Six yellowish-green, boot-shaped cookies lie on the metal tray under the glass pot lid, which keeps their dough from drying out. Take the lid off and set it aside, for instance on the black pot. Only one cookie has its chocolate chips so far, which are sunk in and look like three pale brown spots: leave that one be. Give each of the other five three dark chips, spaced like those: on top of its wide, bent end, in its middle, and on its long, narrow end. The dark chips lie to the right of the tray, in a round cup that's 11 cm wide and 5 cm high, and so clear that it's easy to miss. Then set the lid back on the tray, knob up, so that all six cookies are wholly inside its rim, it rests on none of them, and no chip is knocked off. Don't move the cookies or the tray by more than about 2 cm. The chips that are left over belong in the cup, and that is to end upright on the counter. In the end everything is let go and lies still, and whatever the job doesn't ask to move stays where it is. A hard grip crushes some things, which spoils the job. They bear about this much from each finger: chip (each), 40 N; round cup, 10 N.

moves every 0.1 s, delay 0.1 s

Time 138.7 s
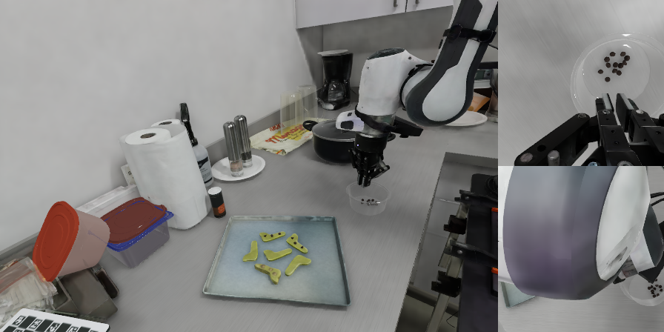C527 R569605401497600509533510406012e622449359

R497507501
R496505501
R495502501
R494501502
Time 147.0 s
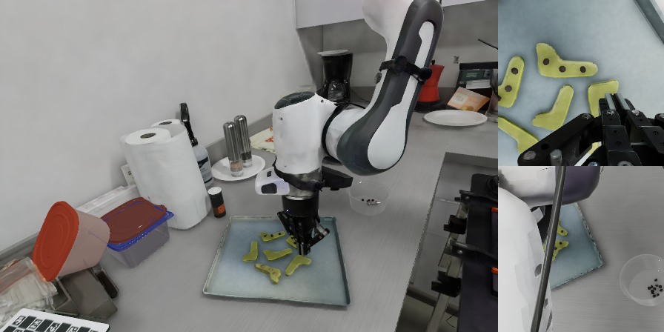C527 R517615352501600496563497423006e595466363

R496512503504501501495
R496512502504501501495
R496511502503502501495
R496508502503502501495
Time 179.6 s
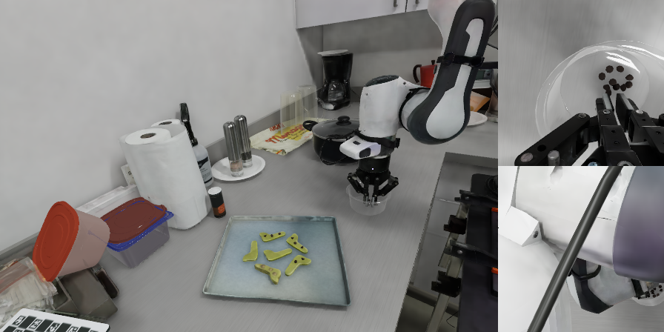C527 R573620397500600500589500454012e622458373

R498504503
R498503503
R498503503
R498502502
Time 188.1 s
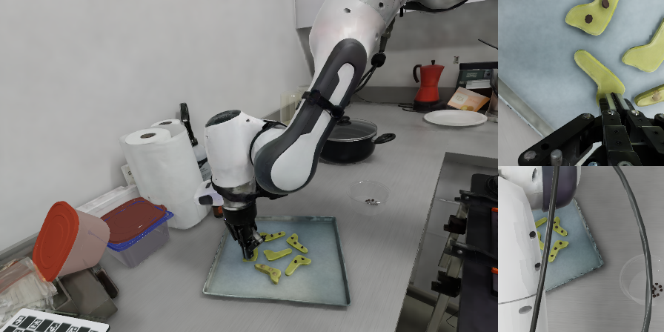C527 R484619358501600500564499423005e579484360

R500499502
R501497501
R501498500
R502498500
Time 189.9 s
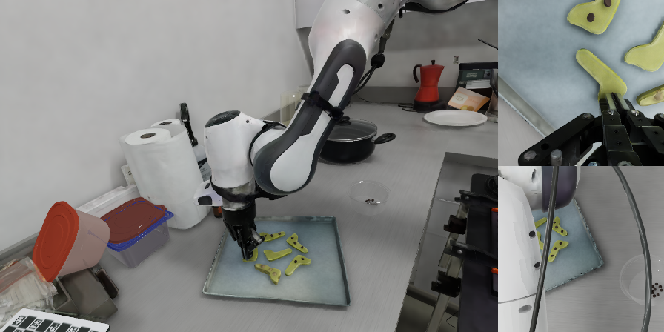C527 R484619358500600500564500423005e579484360

hold
hold
R500500501500500500514
R500500500500500500507
R500499499500500500507
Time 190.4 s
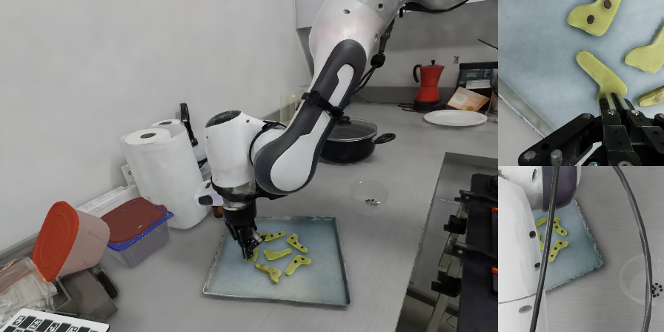C527 R484619359501600500564500423010e579484360

R500497499
R500493499
R500489500
R505472502
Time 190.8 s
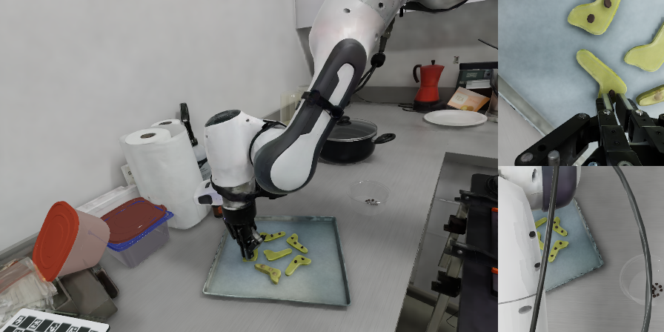C527 R484619359500600500564500423012e579483360

R510457504
R524459510500502499500
R538466515500503498500
R549476517499505497500
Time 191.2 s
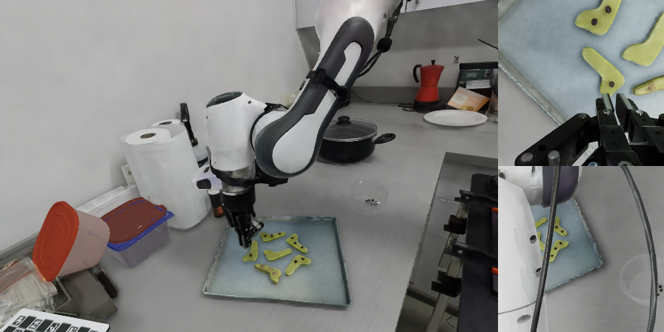C527 R485610361498600501564502423012e583478361

R553485517498506497500
R552490516498506499500
R550492515498506500500
R536493509498504501500
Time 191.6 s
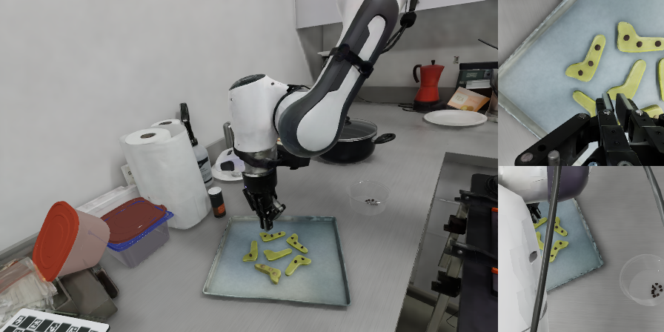C527 R499606368501600501560501420012e592469362

R534492509498504501500
R534492510499504501500
R538491513499504501500
R529492510499503501500
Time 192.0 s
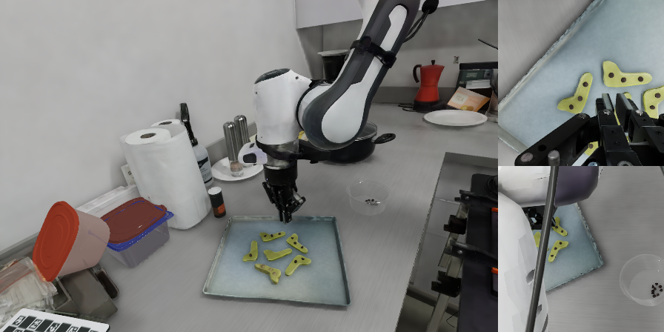C527 R511605372501600501556500417012e598463363

R531491512499504501500
R532491514499504501500
R537491516499504501500
R528491513
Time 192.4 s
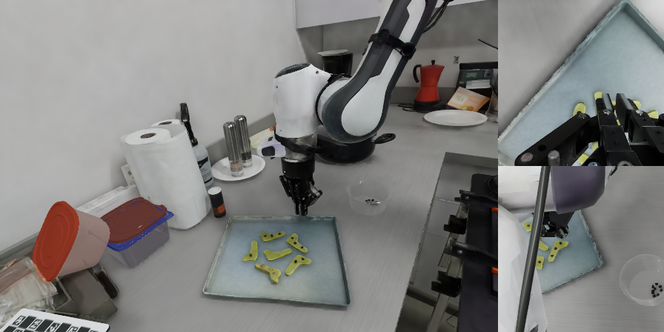C527 R521605376502600501551500414012e603459362

R529491515499502502500
R531491516499502502500
R535491518499503502500
R527491514
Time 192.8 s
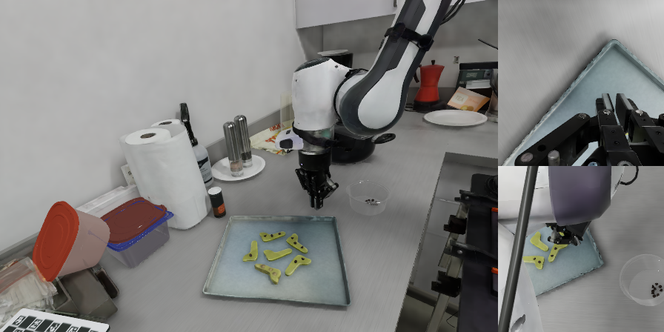C527 R534604382502600500547499412012e610455362

R528491515500502502500
R529490516500503502500
R534490518500503502500
R525490515
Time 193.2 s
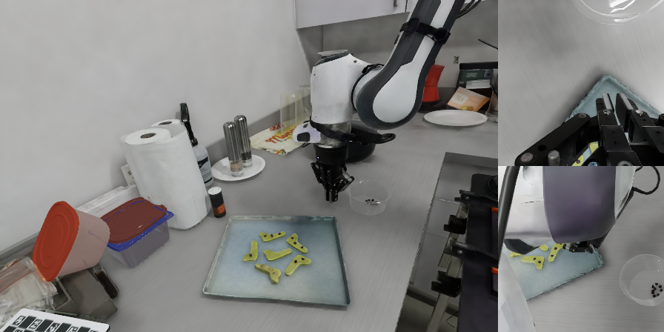C527 R543603385502600500544499410012e614452361

R526490517500502502500
R528490518500503502500
R533490520500503502500
R524491517
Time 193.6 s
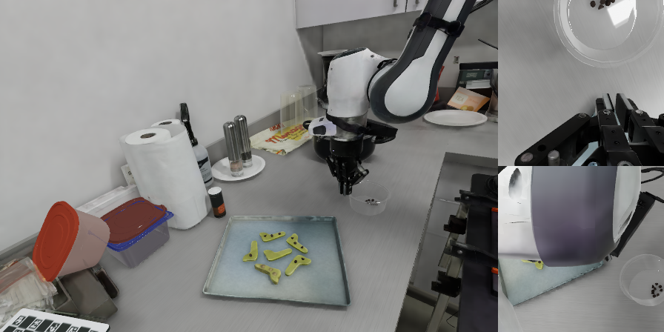C527 R555602391502600499540499408012e620449359

R525491518500502502500
R525491517501502502500
R525491518501502502500
R523492518501502502500
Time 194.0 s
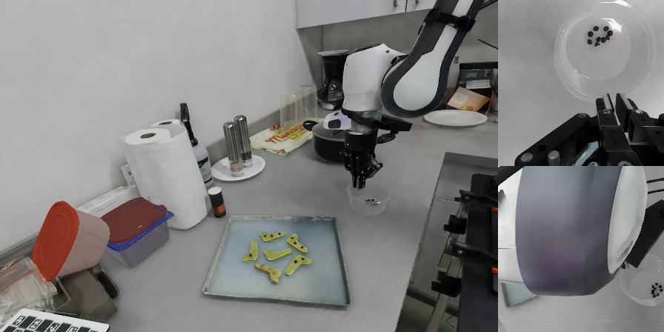C527 R565602395502600499536498407012e624448358

R516498515
R508504512
R502508509
R498509508
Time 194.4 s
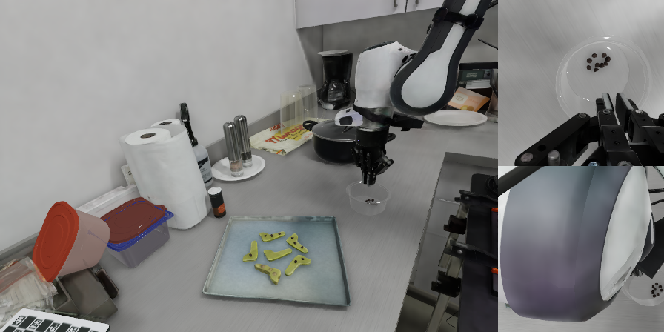C527 R572602398502600499533499406012e626447357

R495510508500498502500
R493511508
R492511507
R492511508
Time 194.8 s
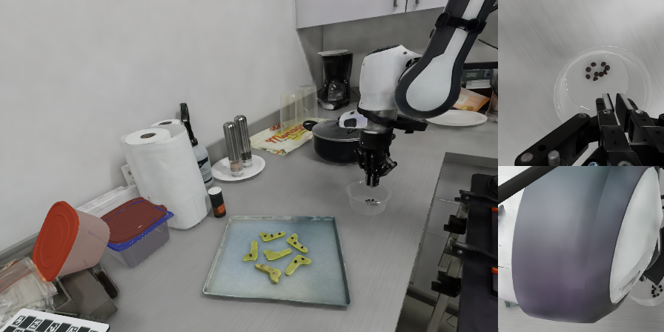C527 R574604398502600499533499406012e626447359

R491510508
R490508508
R488505508
R487503508
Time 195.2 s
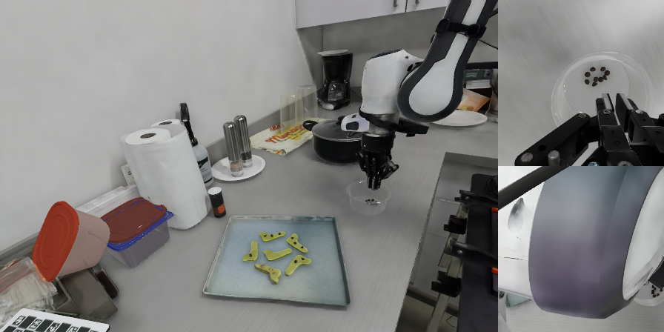C527 R575607398501600499534498406012e626449361

R487502508
R487502508
R487502508
R489502507
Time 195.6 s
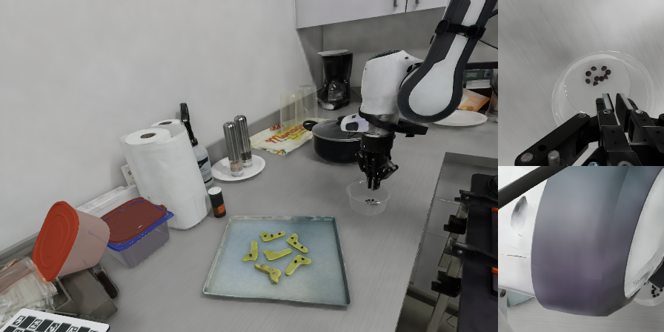C527 R574607398501600499535499406012e626449361

R492502505
R496502503
R499502501
hold
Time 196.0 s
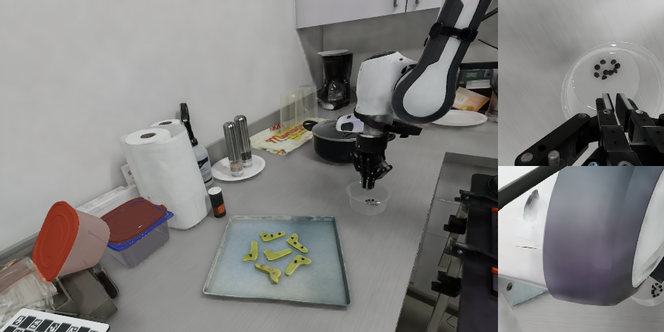C527 R571607400500600499535499406012e625450362

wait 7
R501498500
R501498500
R501498500
R501498500
R501498500
R501498500
hold
hold
hold
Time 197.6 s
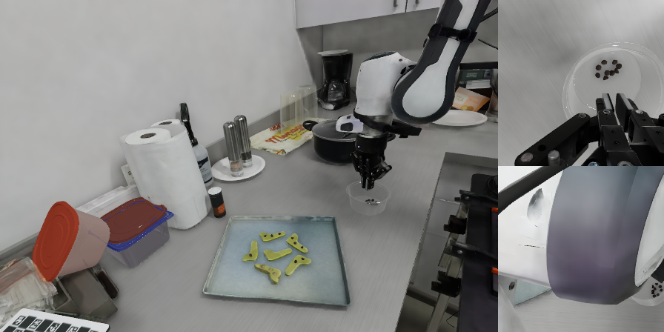C527 R571607400500600500535500406012e624450363

R501500498
hold
R501509499
R501518501
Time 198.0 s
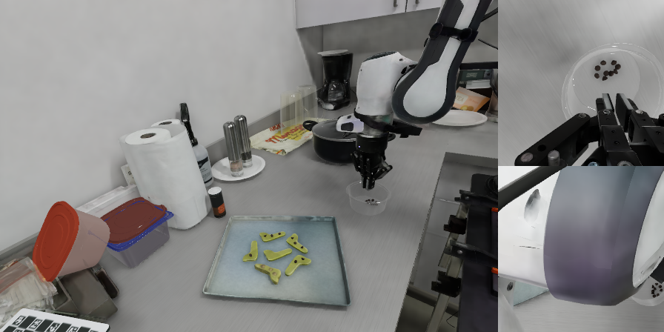C527 R572607400500600500535499406012e624450363

R500525502
R498529501
R496527501
R495525502
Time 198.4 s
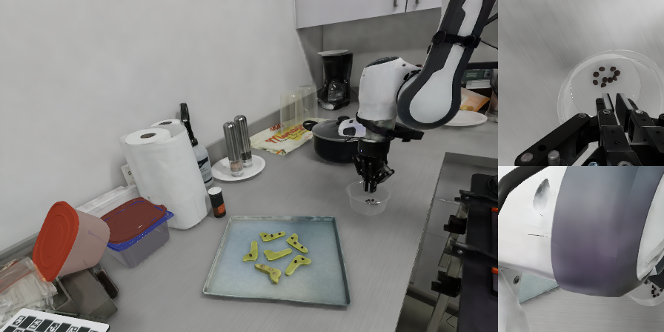C527 R573611400501600500535500406012e623452364

R494523504
R495519505
R495518505
R495517504
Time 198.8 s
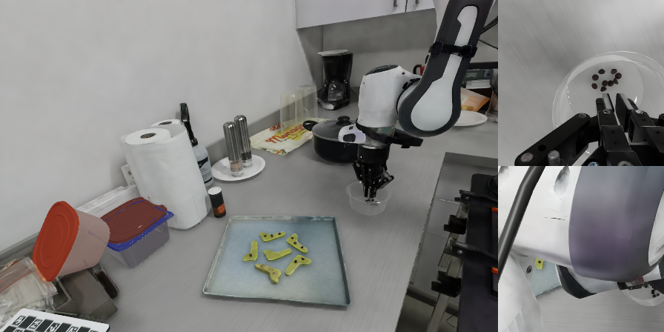C527 R573615399500600500535500406012e621454368

R496517504
R496517504
R496517504
R496516504
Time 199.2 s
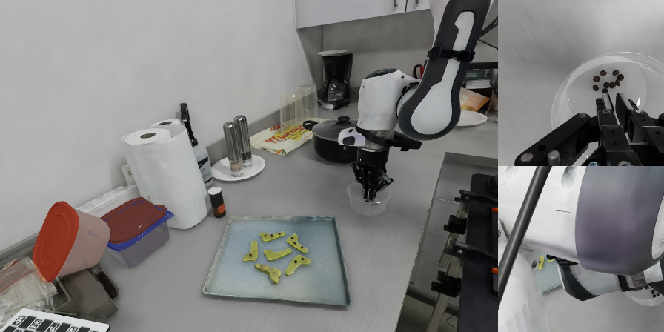C527 R573617399500600500535500406012e619456369

R496515504
R497514504
R497513504
R497512504
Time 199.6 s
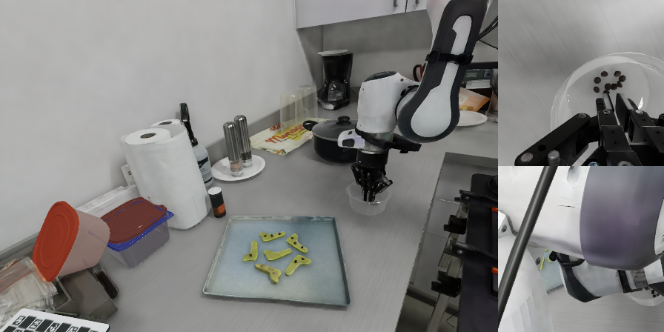C527 R573618399500600500535500406012e619457370

R497512504
R497511503
R497511503
R497510503
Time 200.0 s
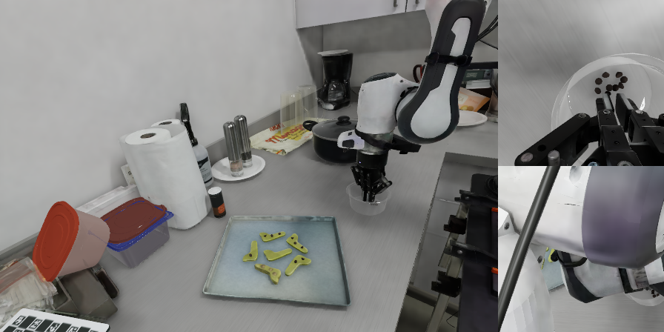C527 R572619400500600500535500406012e618457370

R498507502
R499504502
hold
hold
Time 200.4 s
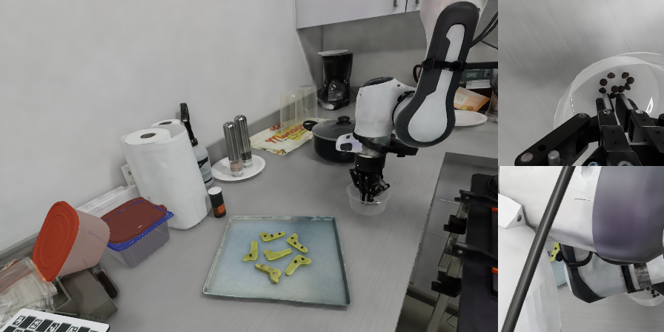C527 R572621400500600499535499406012e617459372

hold
hold
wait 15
R501499499500501500488
R501499499500501500488
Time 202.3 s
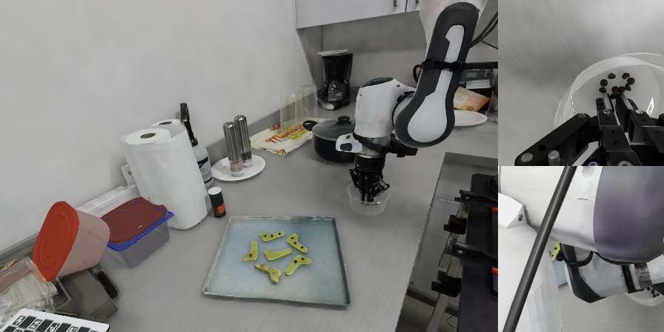C527 R572621401500600499535499406011e617459372

R501499499500501500490
R500499499500500500495
R499499500500500500495
R499499500501500500495
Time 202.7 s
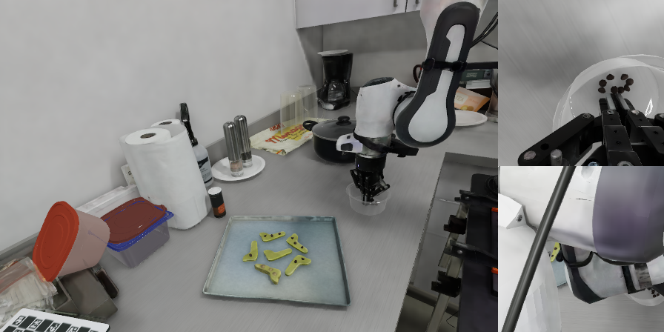C527 R572621400500600499534499406006e617459372

hold
R499497500
R498496500
R498476500
R498457499
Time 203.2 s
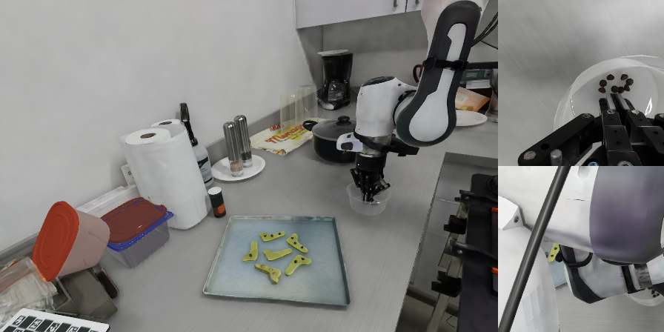C527 R572620401500600500534500406006e619457370

R496438496
R496425494
R488441486500497498495
R480461478500496498495
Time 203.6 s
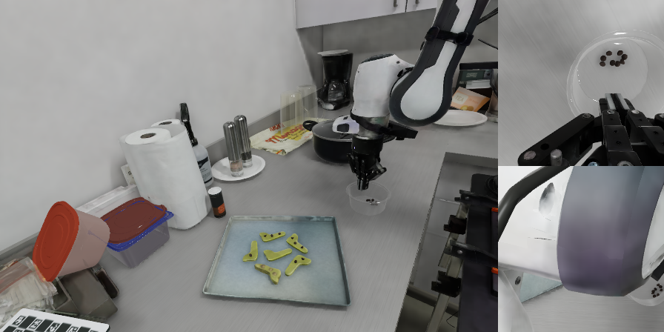C527 R567603400498600501533501405006e624450361

R471482472499495498495
R474495476497497499495
R468502477497498499495
R463504478497499499495
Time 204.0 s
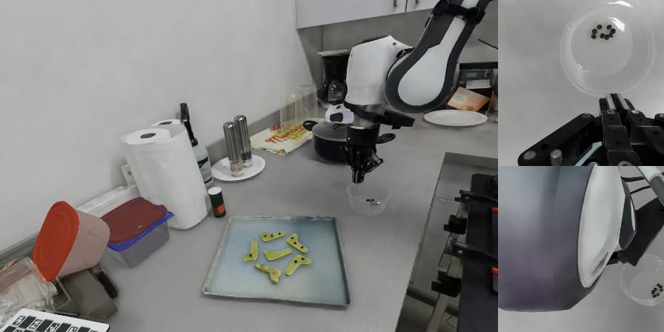C527 R561598394499600502537502407006e624446354

R455505477497498499495
R459506481497498499495
R457508482497498499495
R456510483498498499495
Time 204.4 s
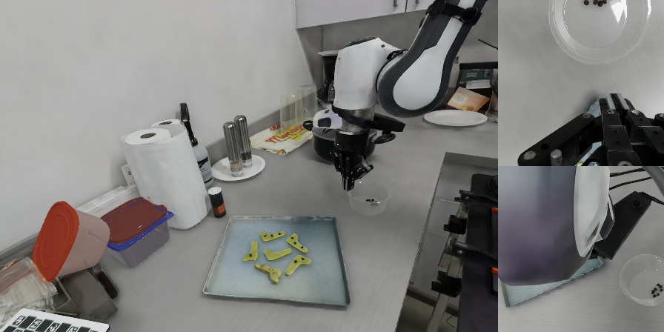C527 R551598386499600502539502408006e620447354

R452511482498498499495
R459511485498498499495
R458511485498498499495
R457512485498498498495
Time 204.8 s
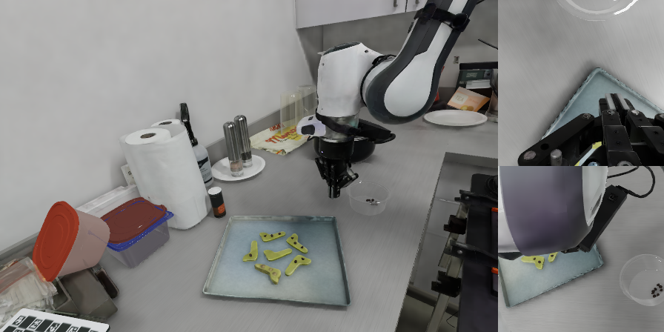C527 R541599381499600502541502409006e615449355

R453512483498498498495
R460512486498498498495
R458513485498498498495
R457513485498498498495
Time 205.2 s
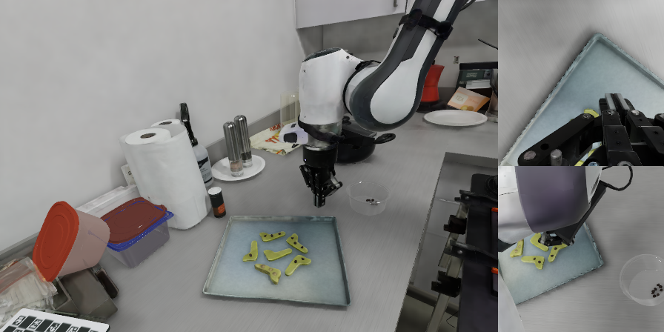C527 R530600375499600501543502410006e610452357

R453514483498498498495
R460513486
R458514485499498498495
R457515485
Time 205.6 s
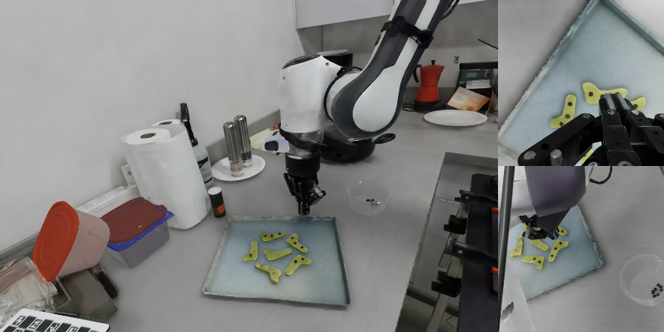C527 R518601369498600500545501411006e603457358

R453515482499498498495
R460515485
R460519485
R460523486499498498495
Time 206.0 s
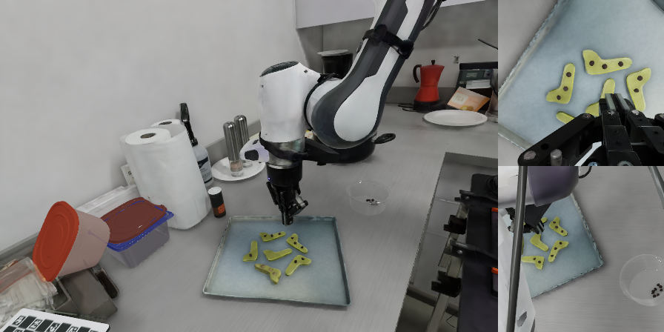C527 R509602364498600501547501412006e598461358

R460526486
R464525488
R474529493
R484531498
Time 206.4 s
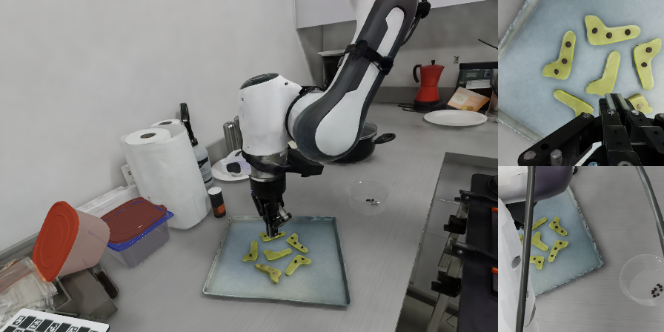C527 R499606359498600500549501413006e591466358

R491532502
R493530502
R493526502
R492523500
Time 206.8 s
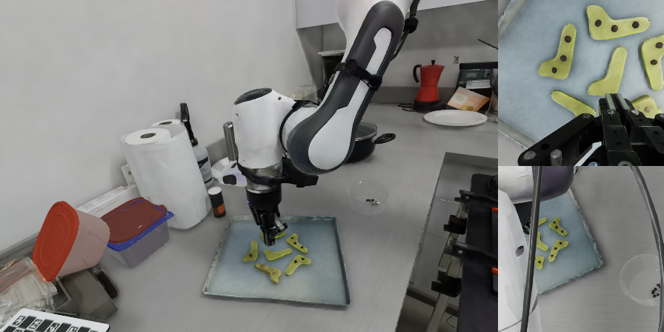C527 R498612359500600500549500413006e588471359

R492521500
R492521499
R492521499
R492520499
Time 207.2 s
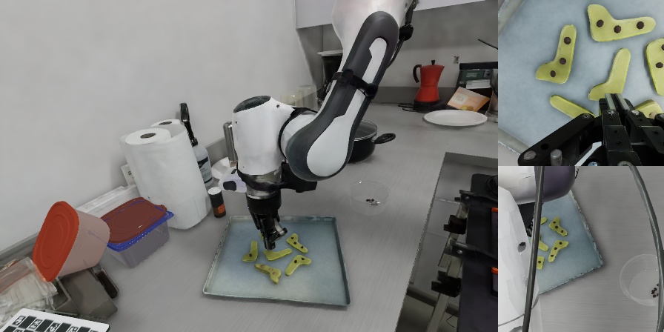C527 R498615359501600500549500413006e586473360

R492517499
R492514499
R492512500
R492512500
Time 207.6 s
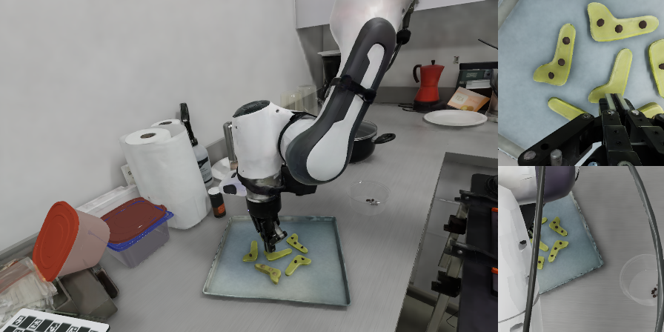C527 R498617359501600500549500413006e585474360

R493511499
R495509499
R497505499
hold
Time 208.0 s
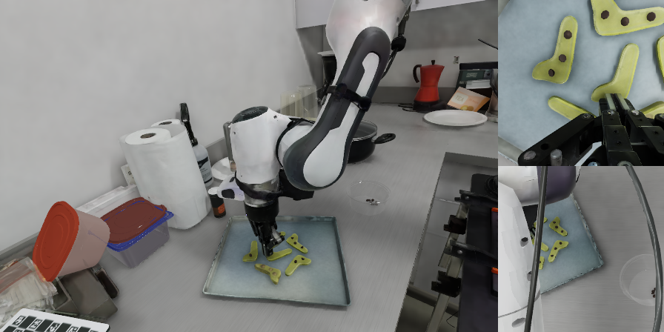C527 R496620359500600500548500412006e583477360

R500498501
R501497501
R502497501
R502498500
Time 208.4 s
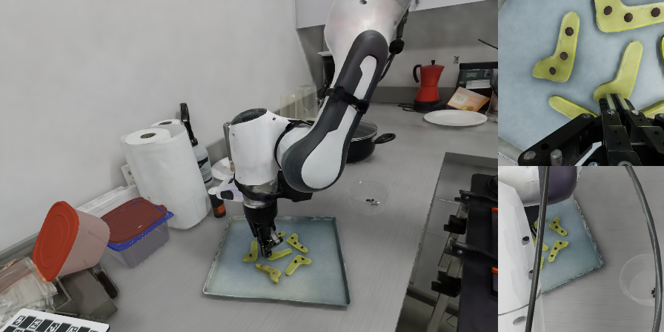C527 R495620359500600500548500412006e583477360

R503498500
R503498500
R503498500
R503498500
R503498500
R503498500
R503498500
R503498500
R502498500
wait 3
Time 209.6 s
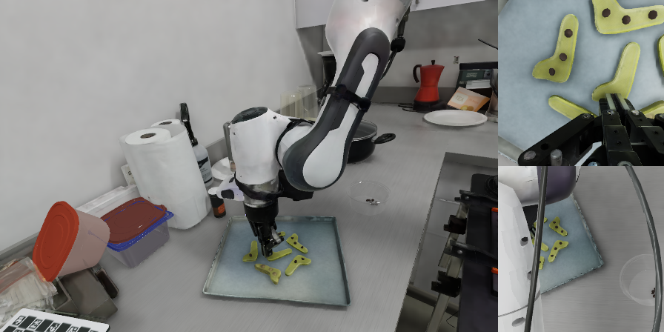C527 R496619359500600500548500413006e583477360

hold
hold
R500500500500500500514
R500500500500500500507
R500499500500500500507
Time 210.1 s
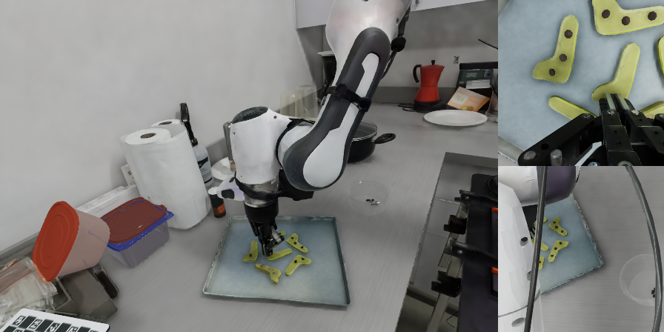C527 R496619359500600500548500413010e583477360

R500498500
R500493500
R500489500
R505472502
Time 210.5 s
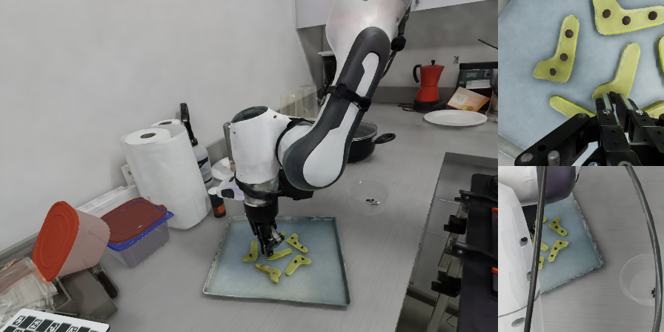C527 R496619359500600500548500413012e584476360

R510456504
R524457510
R537464516499499498500
R547475519499497498500
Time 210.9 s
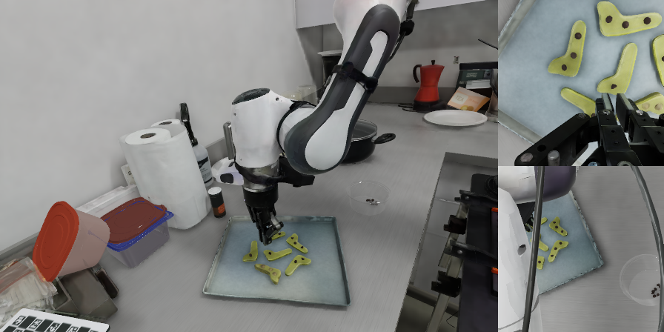C527 R498608363498600502547503412012e589469360

R539486512498497498500
R538491511497497499500
R536493510497497500500
R538493513497497501500
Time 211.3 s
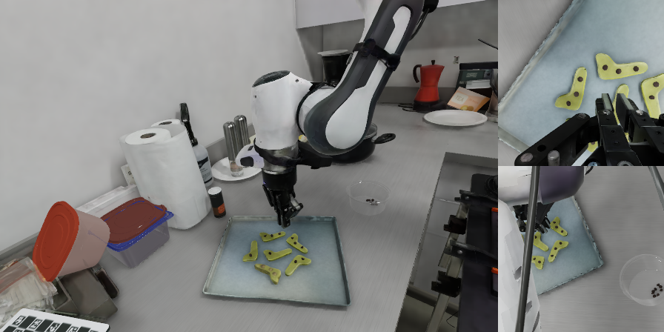C527 R511606369501600503548502412012e597463360

R529493510497497502500
R530492512498497502500
R532491513498497502500
R536491516498497502500
